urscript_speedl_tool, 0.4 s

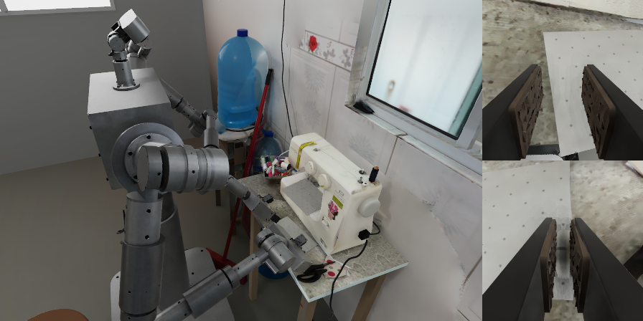R 195 800 630, 47 76 46, 54 17 -83, 8. L 121 780 772, 64 76 13, 39 -17 -91, 27. Camera 821, 0 56 83, 100 0 0

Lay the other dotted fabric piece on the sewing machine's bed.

speedl(in_tool([-0.006, 0.008, -0.009, -0.12, 0.04, 0.12]), a=5) # right
rq_move(255) # right
speedl(in_tool([0.000, 0.000, 0.000, 0.00, 0.00, 0.00]), a=5) # left
rq_move(165) # left
